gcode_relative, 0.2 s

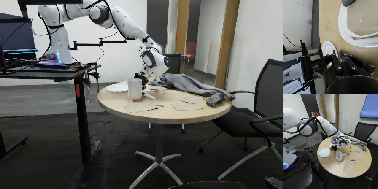R 512 3 34, -62 53 -57, 44 -37 -82, 24. Camera 618 -1175 332, -4 95 -29, 100 4 0

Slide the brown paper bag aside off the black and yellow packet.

G91 G1 X-0.2 Y-0.6 Z0.2 A0.0 B0.0 C0.0 S24.0
